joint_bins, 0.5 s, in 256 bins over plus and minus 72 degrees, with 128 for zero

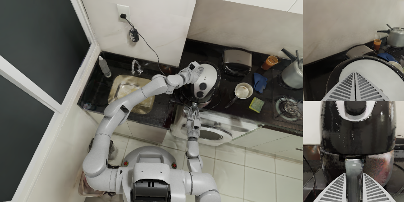R joints -93 -12 1 -130 13 -9 -16, 483 -297 88, 96 -14 -23, -14 -99 0, 32. L joints -18 3 58 -81 -73 49 26, 664 -300 333, 61 -65 -45, -73 -68 0, 0. Camera 16 9 1289, 40 0 -92, 4 -100 1

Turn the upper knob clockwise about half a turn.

128 128 127 129 127 130 127 124 128 128 128 128 128 128 128 0
